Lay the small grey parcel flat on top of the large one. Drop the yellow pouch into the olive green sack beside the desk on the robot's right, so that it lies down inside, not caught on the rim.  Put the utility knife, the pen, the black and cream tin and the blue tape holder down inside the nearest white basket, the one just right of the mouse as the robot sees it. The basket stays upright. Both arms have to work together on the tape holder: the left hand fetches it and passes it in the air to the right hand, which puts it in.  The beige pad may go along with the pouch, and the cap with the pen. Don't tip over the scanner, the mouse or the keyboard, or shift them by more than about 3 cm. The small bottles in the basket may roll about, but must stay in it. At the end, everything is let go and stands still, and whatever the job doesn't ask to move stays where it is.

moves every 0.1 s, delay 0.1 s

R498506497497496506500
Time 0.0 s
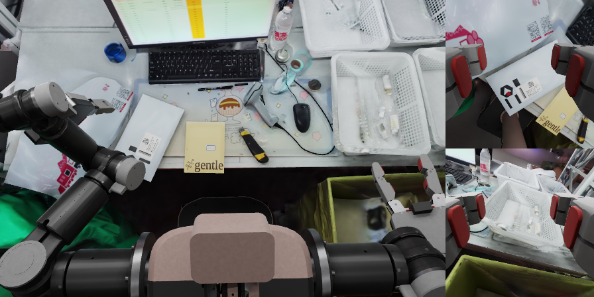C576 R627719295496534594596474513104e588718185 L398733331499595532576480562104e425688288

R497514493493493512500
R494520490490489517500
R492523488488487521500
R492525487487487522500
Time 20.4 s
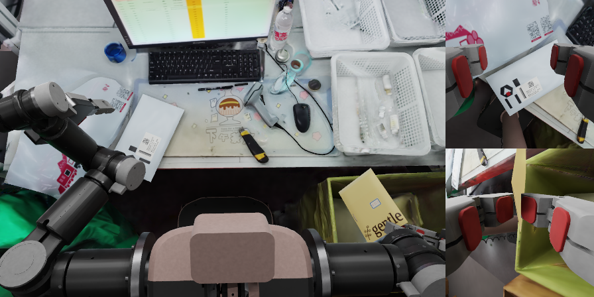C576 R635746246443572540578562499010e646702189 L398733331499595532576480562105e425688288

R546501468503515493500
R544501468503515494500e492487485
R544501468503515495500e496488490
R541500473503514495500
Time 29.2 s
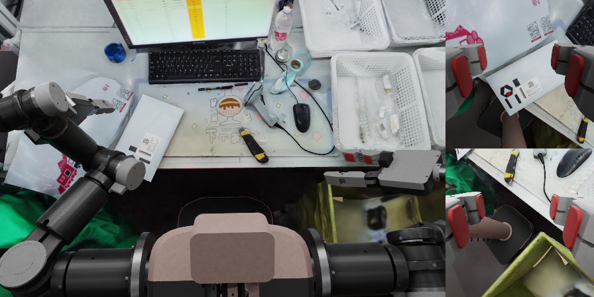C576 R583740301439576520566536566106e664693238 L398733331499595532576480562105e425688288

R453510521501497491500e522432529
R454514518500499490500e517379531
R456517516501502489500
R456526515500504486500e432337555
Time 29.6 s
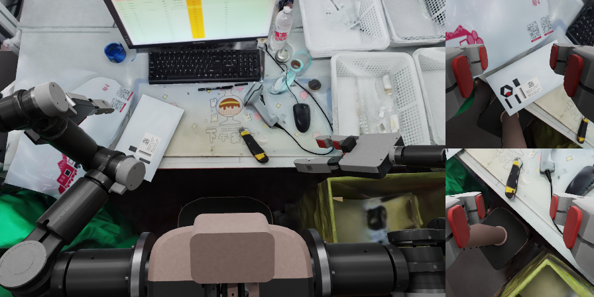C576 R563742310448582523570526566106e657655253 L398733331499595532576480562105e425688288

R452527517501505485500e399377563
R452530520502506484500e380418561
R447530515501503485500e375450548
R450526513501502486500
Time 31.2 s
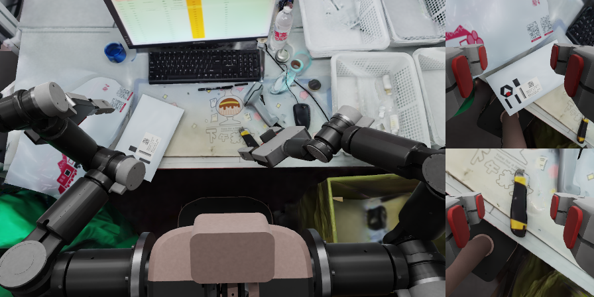C576 R530758321478593531582500557106e590621273 L398733331499595532576480562105e425688288

R499515504499500499477
R497531508498499498477
R497533507498499498487
R498529505498500499489
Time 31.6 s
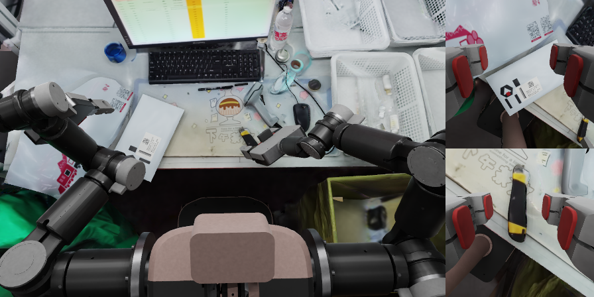C576 R529768323480594529582500557070e587626277 L398733331499595532576480562106e425688288

R499523502
R500518500
R500512499
R500507499
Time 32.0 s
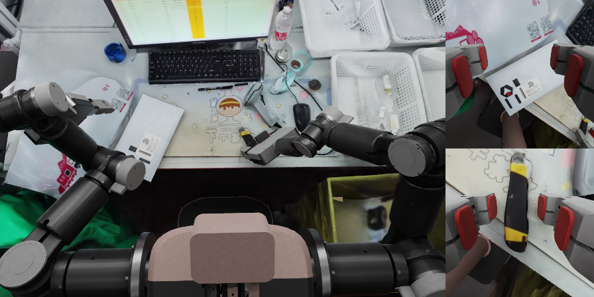C576 R529776324480594528582500557068e584631281 L398733331499595532576480562106e425688288

R501503500
hold
hold
hold
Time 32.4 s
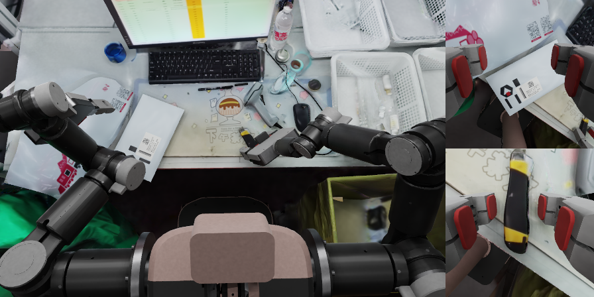C576 R529777324480594528582500557069e584632281 L398733331499595532576480562104e425688288

hold
hold
hold
hold
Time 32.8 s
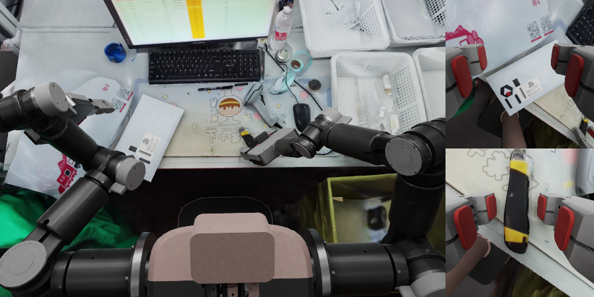C576 R529777324480594528582500557069e584632281 L398733331499595532576480562105e425688288

hold
hold
hold
hold
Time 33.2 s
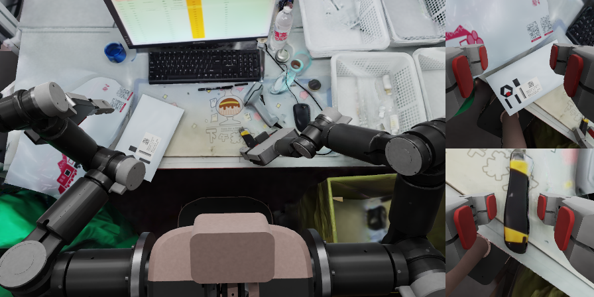C576 R529777324480594528582500557069e584632281 L398733331499595532576480562105e425688288

hold
hold
hold
hold
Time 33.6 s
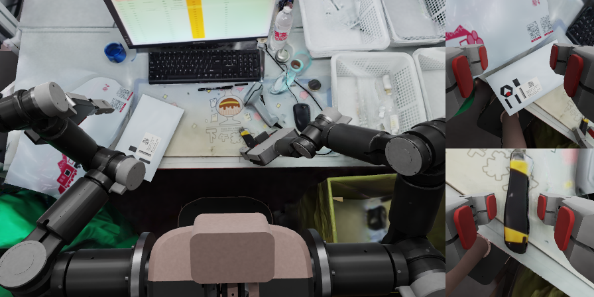C576 R529777324480594528582500557069e584632281 L398733331499595532576480562106e425688288

hold
hold
hold
hold
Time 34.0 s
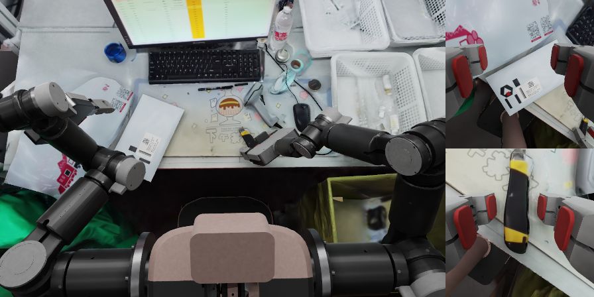C576 R529777324480594528582500557069e584632281 L398733331499595532576480562104e425688288

R500502500500500500485
R500504500500500500485
R500503500500500500489
R500500500500500500489
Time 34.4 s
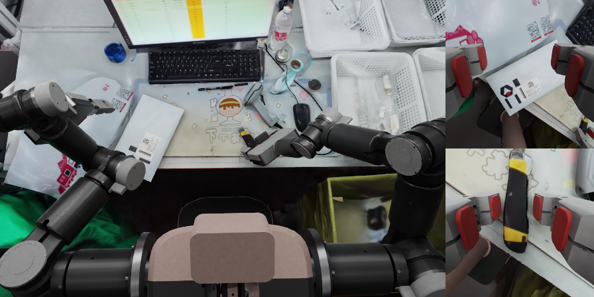C576 R529777324480594528582501557044e584632281 L398733331499595532576480562104e425688288

R500500500500500500506
R500502501
hold
hold
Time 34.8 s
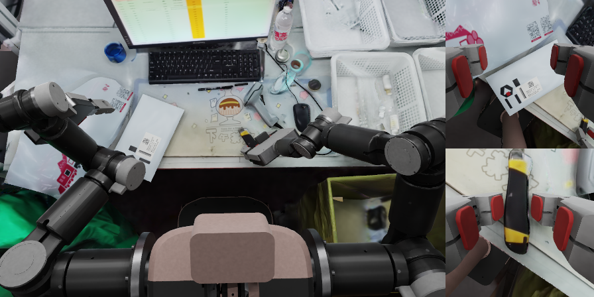C576 R529777324480594528582500557041e584632281 L398733331499595532576480562106e425688288

R500500501500500500463
R500500501500500500463
R500501500500500500477
R500500500500500500490
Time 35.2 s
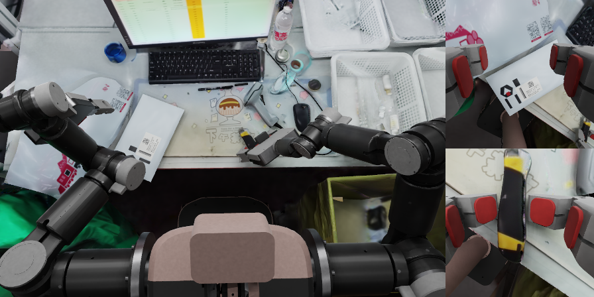C576 R529777324480594528582500557010e584632281 L398733331499595532576480562106e425688288

hold
hold
hold
hold
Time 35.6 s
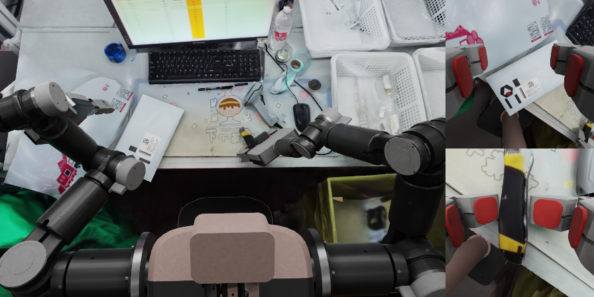C576 R529777324480594528582500557010e584632281 L398733331499595532576480562106e425688288

hold
hold
hold
hold
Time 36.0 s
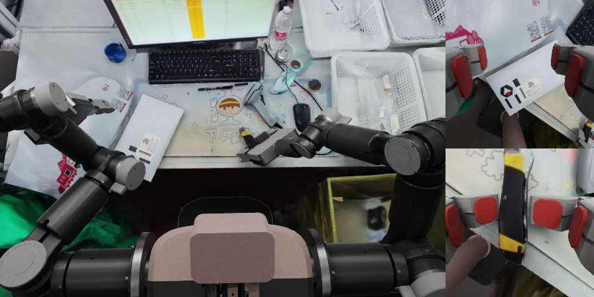C576 R529777324480594528582500557010e584632281 L398733331499595532576480562104e425688288

hold
hold
hold
hold
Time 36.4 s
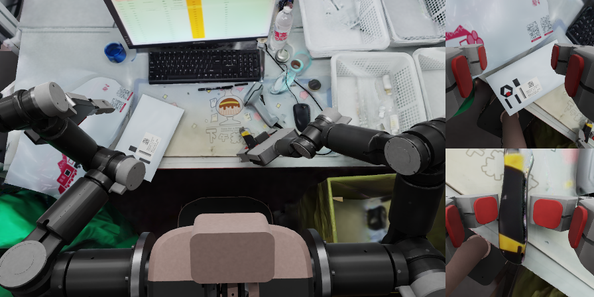C576 R529777324480594528582500557010e584632281 L398733331499595532576480562105e425688288

hold
hold
hold
hold
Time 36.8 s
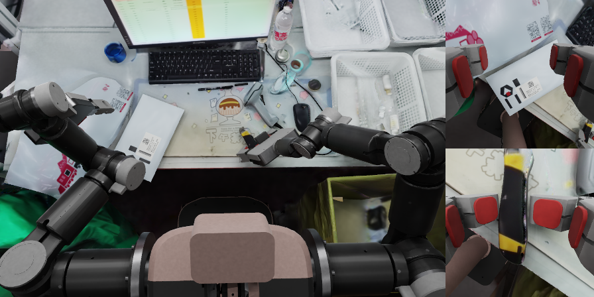C576 R529777324480594528582500557010e584632281 L398733331499595532576480562106e425688288

hold
hold
hold
hold
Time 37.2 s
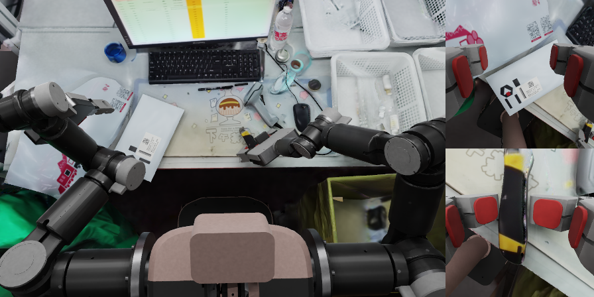C576 R529777324480594528582500557010e584632281 L398733331499595532576480562106e425688288

hold
hold
hold
hold
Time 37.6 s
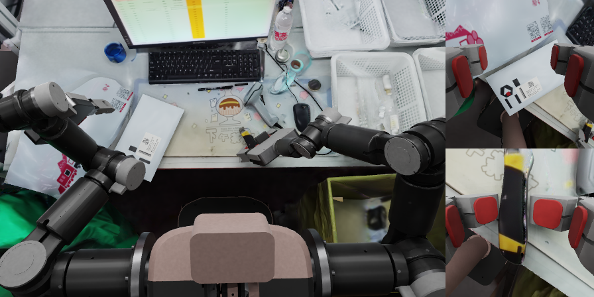C576 R529777324480594528582500557010e584632281 L398733331499595532576480562104e425688288

hold
hold
hold
hold
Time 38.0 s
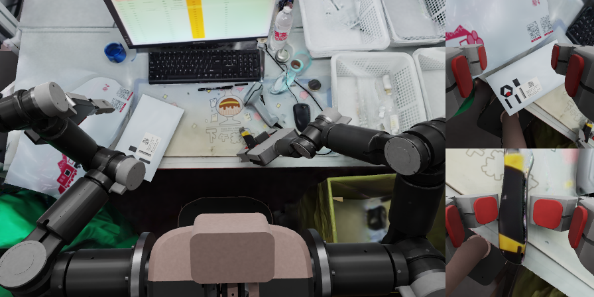C576 R529777324480594528582500557010e584632281 L398733331499595532576480562104e425688288

hold
hold
hold
hold
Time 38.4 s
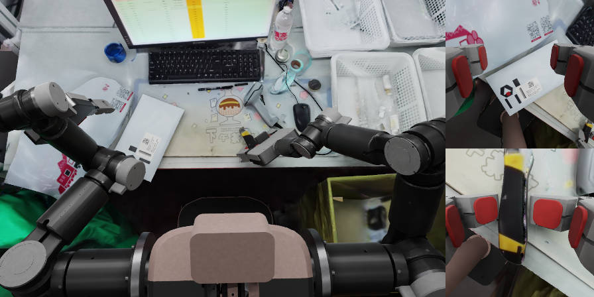C576 R529777324480594528582500557010e584632281 L398733331499595532576480562106e425688288

hold
hold
hold
hold
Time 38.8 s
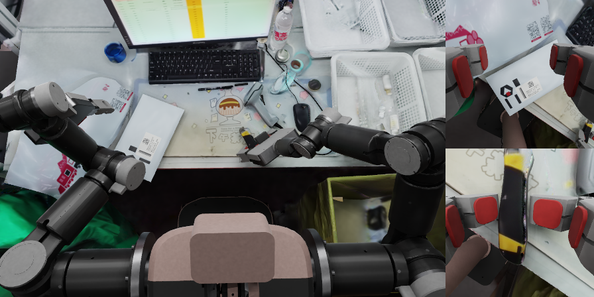C576 R529777324480594528582500557010e584632281 L398733331499595532576480562106e425688288

hold
hold
R500499500
R500497500
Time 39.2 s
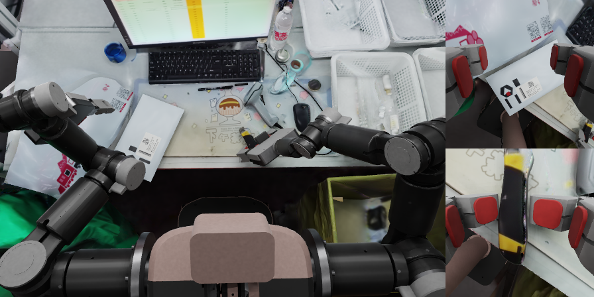C576 R529777324480594528582500557010e584632281 L398733331499595532576480562106e425688288

R500495500
R500494500
R500489500
R500485500
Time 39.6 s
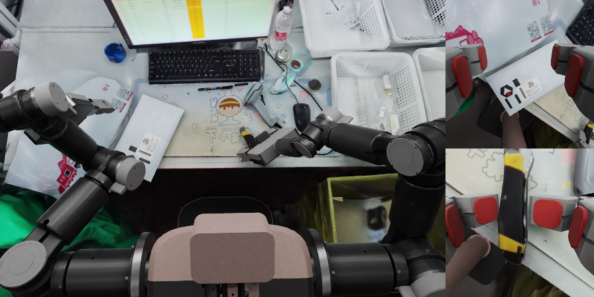C576 R529775324480594528582500557010e585630280 L398733331499595532576480562104e425688288

R499482501
R499480501
R499488501
R500497501
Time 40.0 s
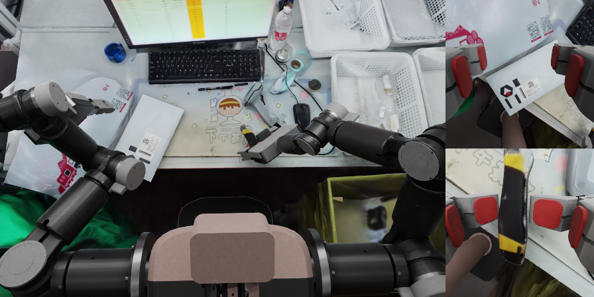C576 R529768324480594528582500557010e587627278 L398733331499595532576480562105e425688288

hold
hold
hold
hold
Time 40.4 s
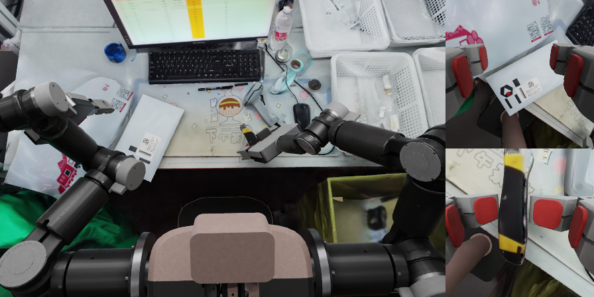C576 R529768324480594528582500557009e587627278 L398733331499595532576480562106e425688288

hold
hold
hold
hold
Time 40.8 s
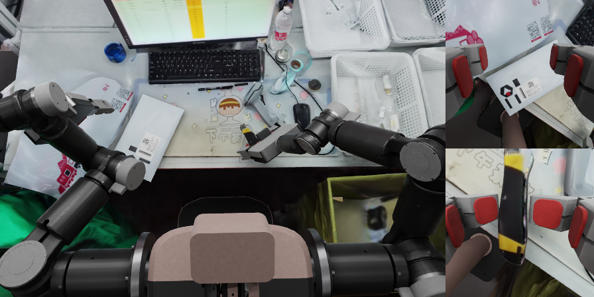C576 R529768324480594528582500557009e587627278 L398733331499595532576480562106e425688288

hold
hold
hold
hold
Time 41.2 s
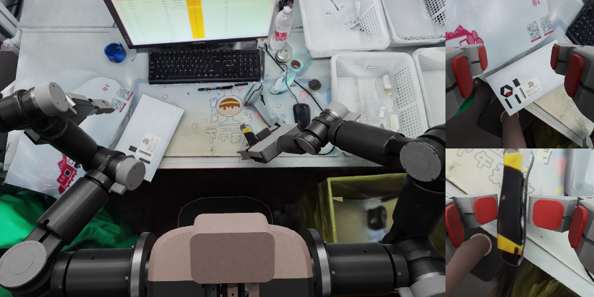C576 R529768324480594528582500557002e587627278 L398733331499595532576480562105e425688288

hold
hold
R513484500
R526468501501500501500
